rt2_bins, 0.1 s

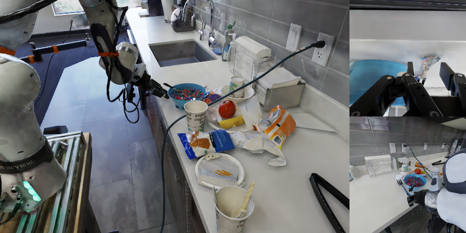R 461 461 25, 77 -4 -63, 3 100 -2, 42. Camera 300 -542 560, 16 82 -55, 97 -22 -5

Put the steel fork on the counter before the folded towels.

0 128 128 128 128 128 128 135
